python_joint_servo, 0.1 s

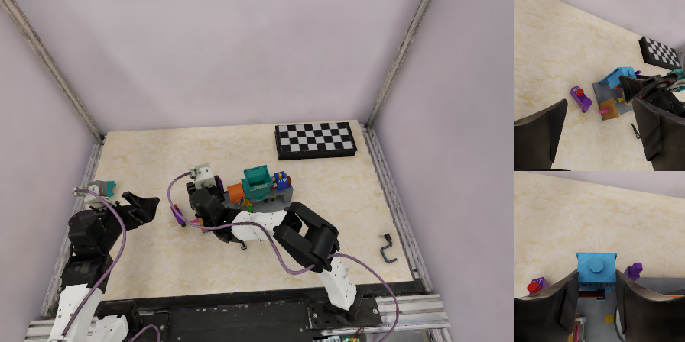R joints 57 119 75 26 41 10, 393 98 139, 94 24 -25, 25 -97 1, 46. L joints 2 39 31 -7 15 -26, 290 257 233, 94 -23 -26, -8 -87 49, 90. Camera -131 -43 983, 56 -3 -83, -6 -100 0
right.servo_j([0.993, 2.078, 1.312, 0.455, 0.723, 0.183])
right.gripper.move(0.046)
left.servo_j([0.033, 0.685, 0.545, -0.114, 0.265, -0.455])
left.gripper.move(0.090)

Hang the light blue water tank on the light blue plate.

right.servo_j([0.993, 2.089, 1.315, 0.456, 0.729, 0.182])
right.gripper.move(0.000)
